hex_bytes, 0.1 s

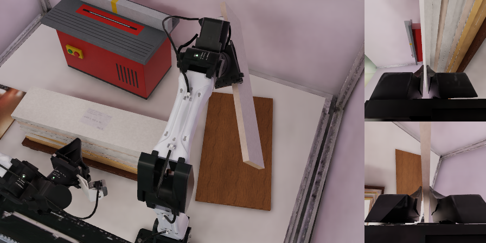R 131 767 679, 41 67 62, 87 -49 -5, 15. L -273 902 562, 52 13 85, -5 99 -13, 4. Camera 1073, 0 82 58, 100 0 0

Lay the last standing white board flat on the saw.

8717CE7A17D883B7CBFFF800800800800800800F06
